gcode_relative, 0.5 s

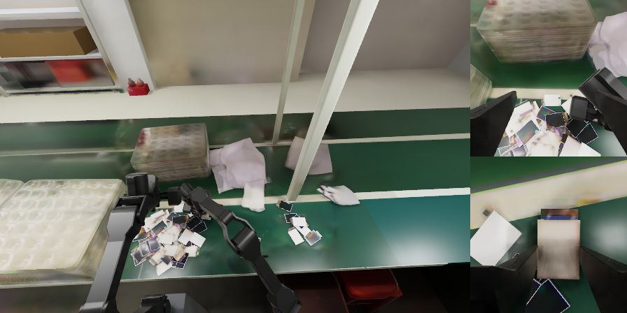R 392 87 31, 29 -7 -95, -21 -98 1, 40. L 352 232 280, 76 4 -65, 3 -100 -2, 86. Camera -62 -54 881, 70 -1 -71, -4 -100 -2

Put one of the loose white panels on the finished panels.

T1 G91 G1 X-0.2 Y-0.4 Z-8.6 A-0.3 B0.0 C-0.3 S58.4
